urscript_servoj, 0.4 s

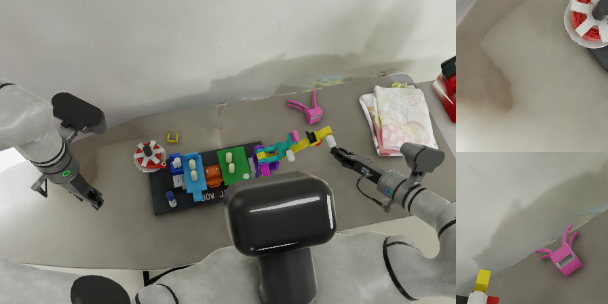R joints -24 69 -131 -111 59 -12 22, 319 -262 54, 83 34 -45, 3 -82 -57, 19. L joints -54 -37 135 104 74 78 -181, 279 304 133, 0 0 -100, -64 -77 0, 33. Camera -61 85 870, 47 -9 -88, -20 -98 0
servoj([-0.4164, 1.2032, -2.2855, -1.9309, 1.0310, -0.2153, 0.3833]) # right
rq_move(177) # right
servoj([-0.9363, -0.6485, 2.3510, 1.8083, 1.2932, 1.3697, -3.1520]) # left
rq_move(121) # left

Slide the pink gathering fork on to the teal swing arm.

servoj([-0.0770, 1.0131, -2.1582, -1.9146, 1.2876, 0.1936, 0.4317]) # right
rq_move(179) # right
rq_move(117) # left
